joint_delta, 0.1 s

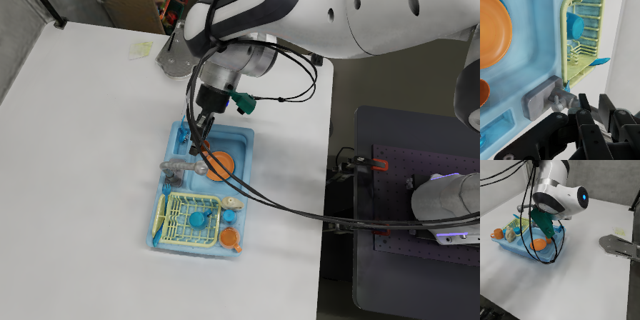R joints -4 43 -19 -99 73 109 -56, 663 -37 220, 25 77 -59, 1 61 79, 18. Camera 513 174 829, 5 -31 -95, -99 -15 0

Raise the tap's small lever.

R454575527576535445553501
